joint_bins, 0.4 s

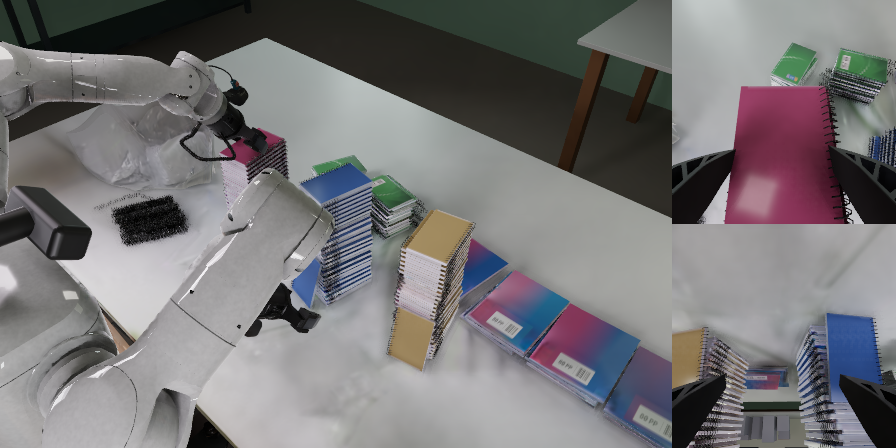R joints 27 -91 -52 -115 -11 39 48, 440 -14 140, 71 -4 -71, 5 100 -1, 89. L joints 138 44 -129 -88 -150 32 37, 591 310 294, 56 7 -82, 12 -99 0, 84. Camera -70 -608 1038, 54 52 -66, 70 -72 -1

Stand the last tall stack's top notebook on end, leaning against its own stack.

128 128 128 128 128 128 128 255 128 128 128 128 128 128 128 210
